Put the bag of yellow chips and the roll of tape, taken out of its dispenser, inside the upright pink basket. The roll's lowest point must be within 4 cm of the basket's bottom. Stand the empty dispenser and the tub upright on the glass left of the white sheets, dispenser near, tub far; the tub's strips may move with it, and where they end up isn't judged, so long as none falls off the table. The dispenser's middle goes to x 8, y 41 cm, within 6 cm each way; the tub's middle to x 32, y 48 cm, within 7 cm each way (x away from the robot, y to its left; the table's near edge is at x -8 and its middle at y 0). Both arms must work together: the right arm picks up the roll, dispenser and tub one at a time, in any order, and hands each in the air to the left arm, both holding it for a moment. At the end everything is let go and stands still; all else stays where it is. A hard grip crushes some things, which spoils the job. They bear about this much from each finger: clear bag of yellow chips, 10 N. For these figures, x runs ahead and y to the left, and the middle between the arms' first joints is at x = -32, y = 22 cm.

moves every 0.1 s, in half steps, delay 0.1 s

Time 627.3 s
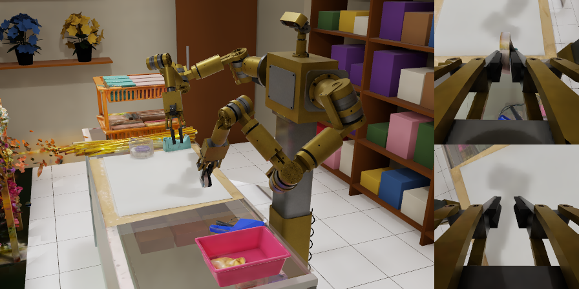C520 R454673729513593465401515504021e454624815 L491676639481580557594499534013e558641568

R470528628521538489500 L558492383482498496490
R472528628521536489500 L559492385482500496490
R473528626521536489500e502512569 L560494383483498494490
R474528629521538490500e504510570 L560492383483498494490
R475528627521538489500 L560492383482498496490
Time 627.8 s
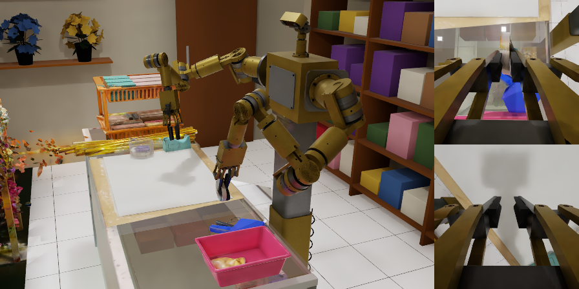C520 R448679761513597478411521540021e454626833 L507674609486589543594499534013e568635556

R474528629521538489500 L559492385484498496490
R475526627521538489500 L562494384485498494490
R476528630521538489500 L564494385483498494490
R476528630521538489500 L564492385483498494490
R478526628521538489500 L561500386483498494490
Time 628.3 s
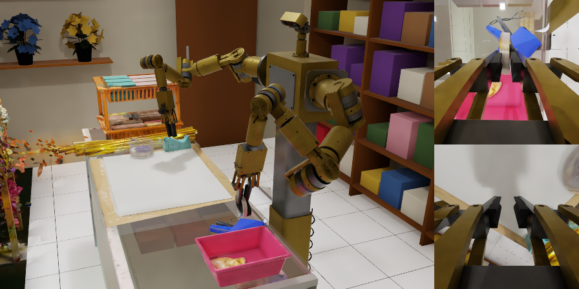C520 R442686794519598491432519571021e456625850 L524673580491595529594499533013e580630547

R479524627521538489500 L561506386482498496490
R482522606519532490500 L549538414489498496490
R485518588514526490500 L537566439492496497490
R490510556508516495500 L526586469495498496490
R495506537506510496500 L517592489
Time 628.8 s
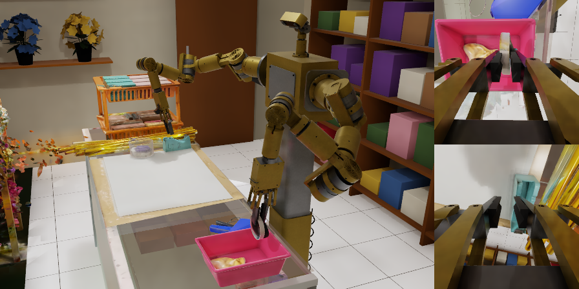C520 R437691818525597499455513588021e459622860 L533684560491598520594501535013e593630542

R498504516503506499500 L511580500
R500502506e501486509 L511566500
R501500503e500486506 L508546501
R499498504 L508532503
L504516501
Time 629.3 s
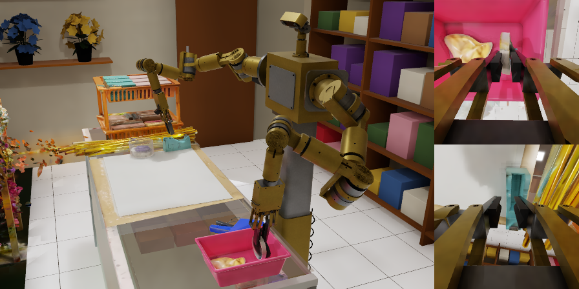C520 R437692820526596500456512589021e460620863 L534698560493598520594500535013e601634543

L502506501
hold
hold
R500510500 L500500500500500500533
R500522500 L500500500500500500533
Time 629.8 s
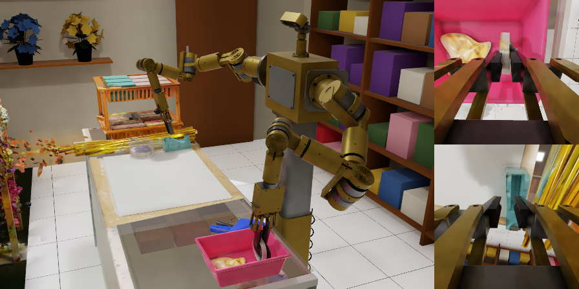C520 R437692820526597499456512589021e460621863 L534699560493598520594500534017e601635543

R506534502 L500500500500500500528
R512542502503502499500 L500500500500500500508
R514542503 L500492500
R512540502 L500486500
R512534502 L498466499
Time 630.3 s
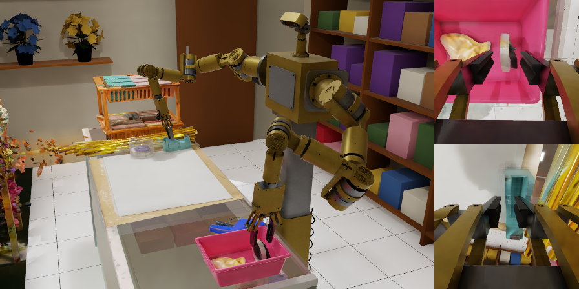C520 R438702820526597500458512590021e461623864 L535698561493598520594500534044e600634543

R511528504 L498450499
R506514502500500500479 L494444498
R503504503500500500479 L494442498
R501500503500500500489 L494458498
R500500500500500500491 L494472500
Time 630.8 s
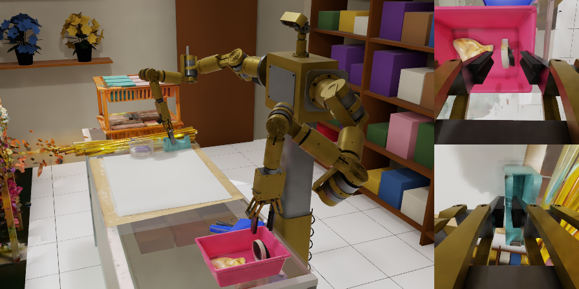C520 R440705820526597500458512590010e463624866 L534686561493598520594500533044e596631542

R500502500500500500491 L498488499
R500502500500500500491 L498496499
R500500500
hold
R503490499 L495498509500498500535
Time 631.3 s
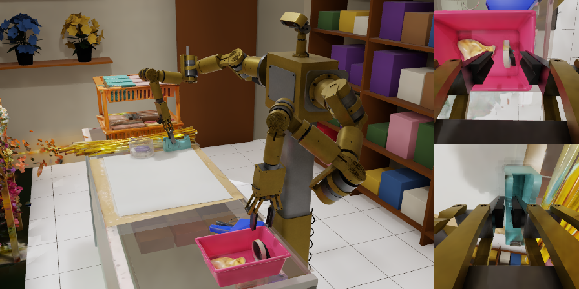C520 R440705820526597500458512590010e462624866 L534684561493598520594500534044e594630542

R503478499 L491498518500498500535
R503450499 L480498542500498500525
R504426500 L473496562500496500506
R508410471499508502491 L459494589502496501500
R512404443500516500491 L451494605502494501500
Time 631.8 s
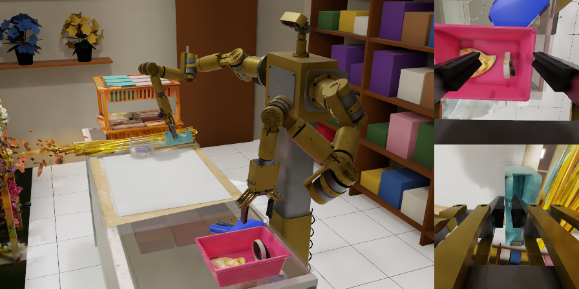C520 R442694820527596501459511591010e461622864 L530684570492598520592499538079e588632545

R515438401499524502491 L447492615501496503500
R516474374499530502491 L446490617501496503500
R522494365500530500491 L446490619501496503500
R522500363500532500491 L446490619499496502500
R525502362498532499491e487512419 L448492619499494502500
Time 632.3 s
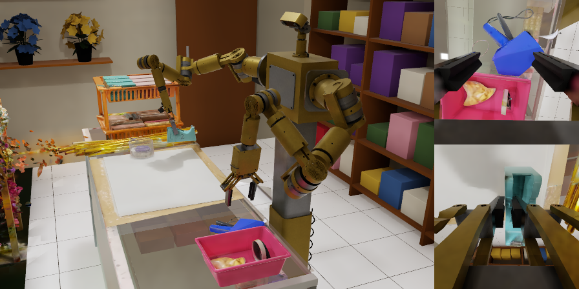C520 R447684791526596494490508599010e455624845 L516682602491598519589499546079e566634557

R526502365500534500491e492508418 L447490621501494503500
R524500370502534501491 L449490622502496501500
R526500365500532500491 L447490621502496501500
R526500365500532500491 L447490621502494501500
R526500365500532500491 L450492620502494501500
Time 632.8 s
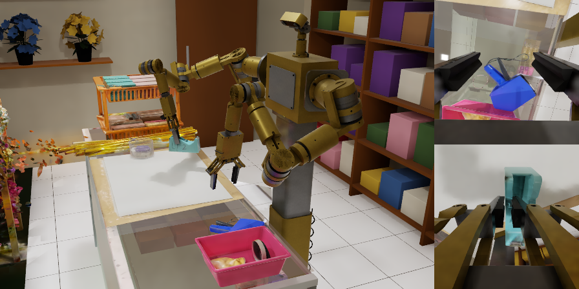C520 R453685758522597488525506597010e455627822 L502680632489597520585499553079e546631576

R529500364498532499491 L451492621499494502500
R530500366500534500491 L451490621499494502500
R530498366501534498491 L451490621502494501500
R531498364501532498491 L451490621502494501500
R532498367501532498491 L453490617500494500500
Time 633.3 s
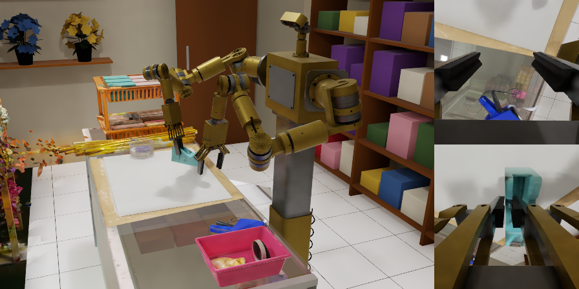C520 R458686724517597482556505582010e460626797 L489678662486597520580499559079e534625599

R533498369500532500491 L453490615500494500500
R528496389500528500491 L462492597500494500500
R525496409500522500491 L470492581500494500500
R518496439500514500491 L480494554
R514496461500508500491 L488496534
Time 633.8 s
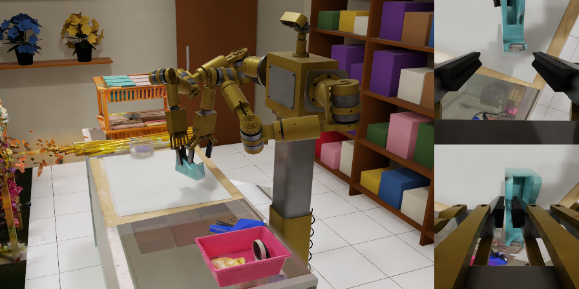C520 R463687699512597479575505566010e469621778 L479677684486597519577499564079e529618618

R505496481 L494498515
R503496492 L500500504
L500500500
hold
L499508502
L497518503
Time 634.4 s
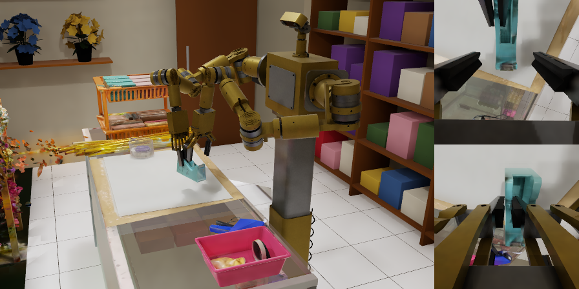C520 R463686696512597479576505565010e471620775 L478677686485597519576499564079e529617622

L494538504
L492556505
L493560506
L495554507e505516493
L498540506500500500460e502506490
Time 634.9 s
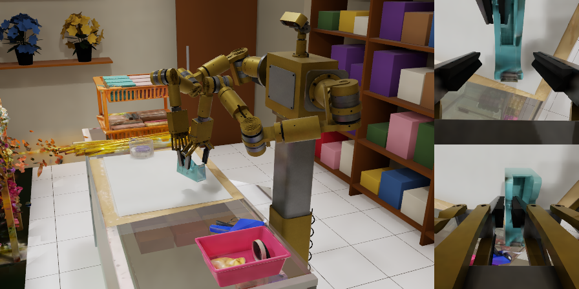C520 R463686696512597479576505565010e471619775 L476689689485597520577499564079e530622622

L496528499499500502460
L498516499500500500460
L500506500500498500460
L500500500500498500460
L502502501501500498460
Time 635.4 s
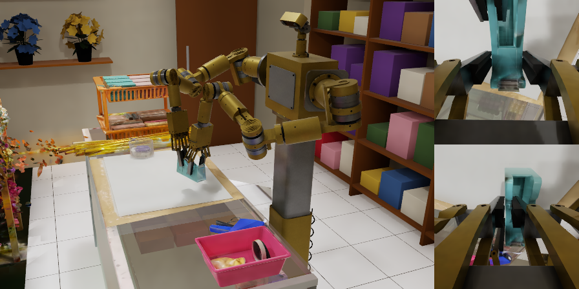C520 R463687697512597479576504565010e471619775 L476692689484597519577500564046e530623621

L500500500500500500460
hold
hold
hold
hold
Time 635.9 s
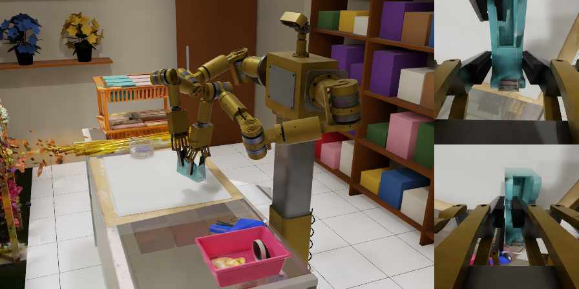C520 R463687697512597479576504565010e471619775 L476692689484597519577500564046e530623621

R500500500500500500515
R500500500500500500515
R500500500500500500513
hold
hold
hold
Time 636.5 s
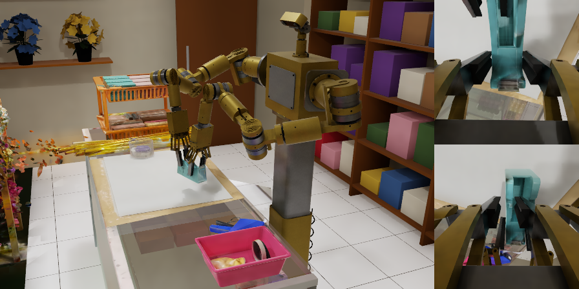C520 R463686696512597479576504565023e471618775 L476693688485597519577500564046e530623621

hold
R499490504
R496478505
R491448512
R487424519
R464436553502484507517
R444458588503472514517 Le496486494
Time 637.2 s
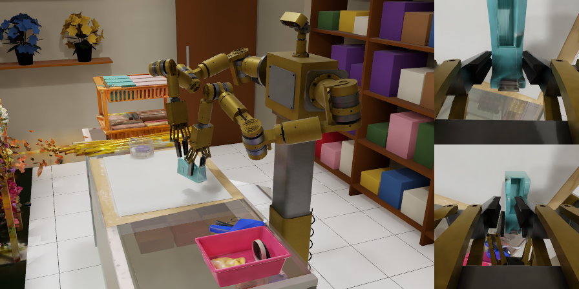C520 R461673702512597480572506569028e467614779 L476693688485597519577500564046e530623621

R432492609506468519511 L504502495500496500490e496488488
R428518616507462522500 L506500485498492499490
R428528621507462522500 L516504478500482500490
R429530623507464522500 L524504470500472500490
R429530625509464522500 L537508458501464498490
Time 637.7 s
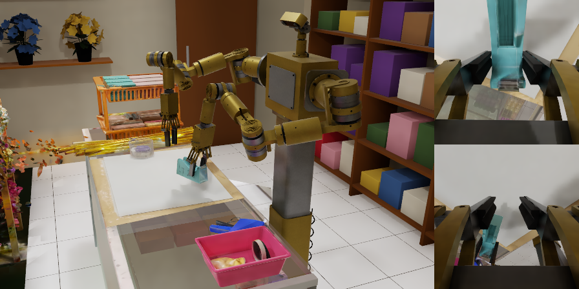C520 R444675730499599486541513590039e457616798 L479693684482597516567500574046e531624616

R429530625509462522500 L541510451501458498490
R429530625510462521500 L546512444500456500490
R430530628510464521500e489524617 L548512445500454500490
R432528626507464522500e499522625 L550512446501454498490
R432530626508464520500 L550510446501454498490
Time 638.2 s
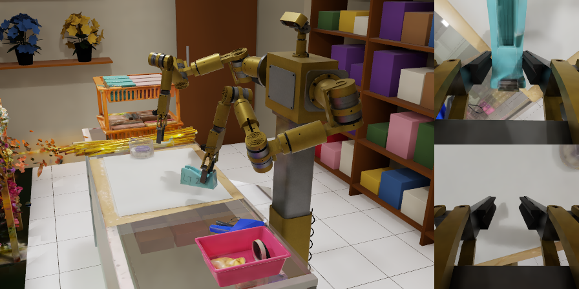C520 R427682760483598490501511599039e453621828 L489694669477597507528500596046e534633609

R432530628510464521500 L548510445500454500490
R433528629508464520500 L549512448500454500490
R445526616508470518500 L549512448501454498490
R454522602507478515500 L548512450501456498490
R469514567505486508500 L541516458501464498490
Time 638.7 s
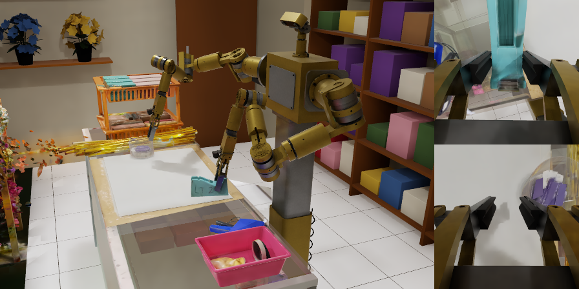C520 R412688786470594487468503595039e458620857 L501696654476597496483500598046e539641605

R480510550505494504500 L536522466501470498490
R492506521 L525530477499480497490
R498502510 L519536488499490497490
L512538496
L509538499
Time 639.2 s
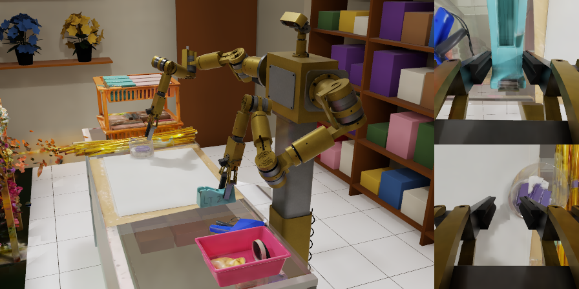C520 R409690792468594488465500594039e461618865 L505702649478597492466500594046e543647604

L506536500
L504536500
L506532500
L506526500
L506516502
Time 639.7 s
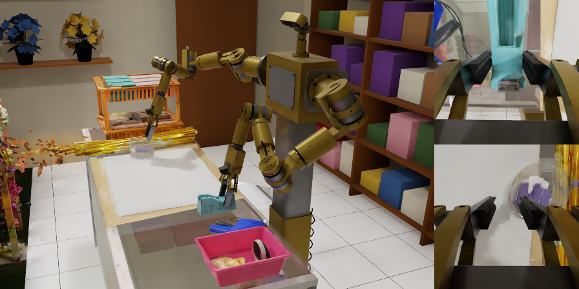C520 R409690792468594488465500594039e461618865 L506710648478597492465500594046e546650602

L506508502
L504504501
L504502501
L504502501
hold
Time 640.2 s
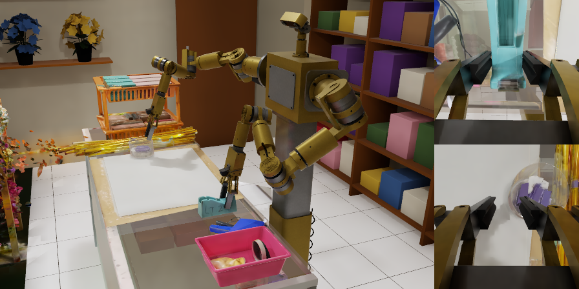C520 R409690792468594488465500594039e461618865 L506711648478597491466501594046e547651602

hold
hold
R493512502 L500500500500500500530
R487522501 L500500500500500500530
R480540501 L500500500500500500527
R477552500 L502500501500500500508
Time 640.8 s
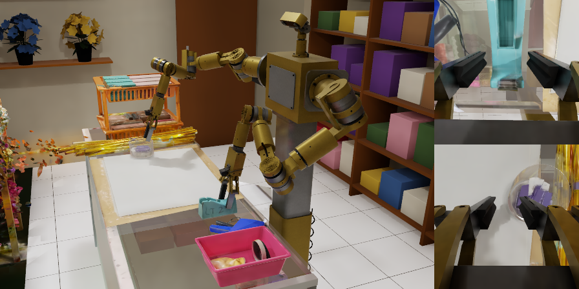C520 R406693792467594487465501594039e461619865 L506711648478597491466501594075e546651602

R484550498 L502490501
R490544498 L502480501
R492536497500500500461 L501454503e487490519
R495530496500500500461 L501430503e478478526
R499516497500498500474 L503422510
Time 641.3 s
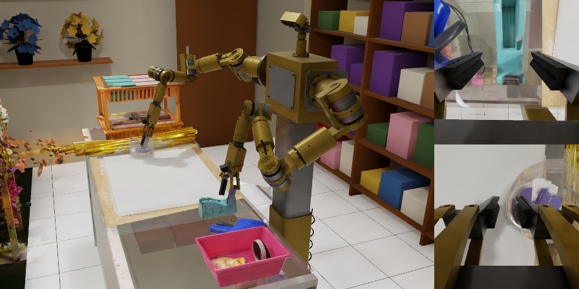C520 R403703791467594487465501594007e462623864 L507702648479597491466502594075e544648604

R500506500500498500494 L499420508
L497442508
L497462508e478462496
L499482502e487474489
L496492494
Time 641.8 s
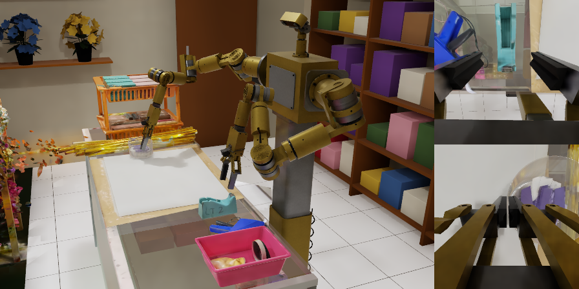C520 R402704791467593487464501593002e462624864 L507689649478597492466500594075e538641608

hold
hold
hold
R501490498 L495498502499502502465
R501478496 L489498507499506502465
R503450492 L477494511501512503476
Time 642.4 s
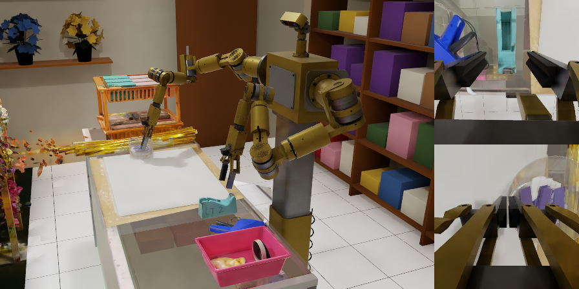C520 R403703791468594487464500593002e461623863 L507689649478597492467500594054e538639607

R502428488 L467490514500514504500e489472479
R522428451499484502498 L451486516500520506500e487464478
R546438417499468502498 L438480518499526508500
R562464395497458501498 L429478525501530509500
R567484386498456499498 L422478531503534510500
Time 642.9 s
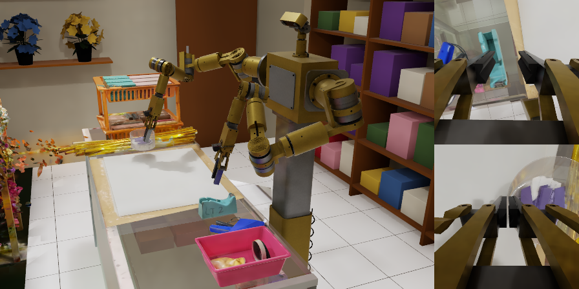C520 R411688778470594482447500585002e457621855 L493686656471596500491498600039e535632603

R574496386500454500498 L419476528502534511500
R575496383498452499498 L419476528500534511500
R574498386498452499498 L419478530500534511500
R574496386498454499498 L419476530501534509500
R576496387500454500498e497522409 L421476529501534509500
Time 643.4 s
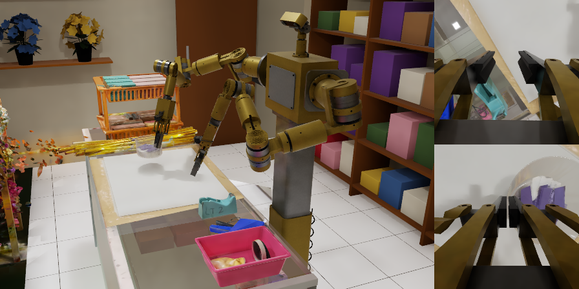C520 R430688750481594471417500555002e455625838 L472680665464592512526497597039e533625601

R576496385498454499498e501520404 L421476531502534511500
R581496383498454499498 L428478529503530510500
R578496386500454500498 L435482525502528507500
R578494386498452499498 L447484521500522506500
R578494386499452497498 L460486517500516504500
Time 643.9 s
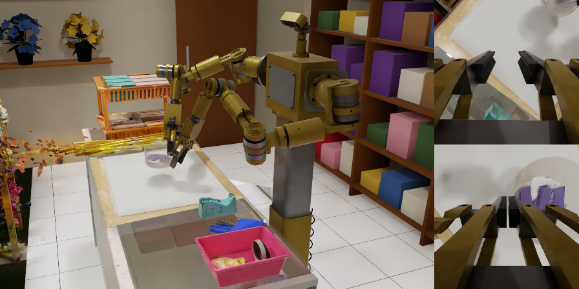C520 R449687722494594466401499515002e456627814 L454675672462589524552499586039e531619603

R577496390501454498498 L474490514501512503500
R579494390500456500498 L483494506501506503500
R569494406498464499498 L492498504
R559494421498470499498
R538496448500478500498
